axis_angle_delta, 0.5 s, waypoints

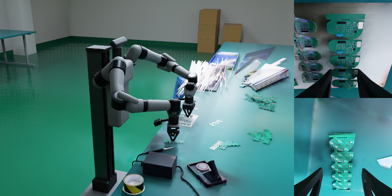R 438 -165 28, -1 1 -100, -26 97 1, 56. L 456 183 30, 1 3 -100, 7 100 3, 36. Base. Camera 800 -1645 819, -31 89 -34, 94 33 0

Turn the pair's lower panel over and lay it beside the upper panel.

right position: 0.3 -0.4 -0.5; rotation: 0.62 0.01 -0.78 0.4; gripper: 5.8
left position: 0.8 0.1 -0.4; rotation: 0.00 -0.91 0.40 1.1; gripper: 0.0
base: 0.0 0.0 0.0
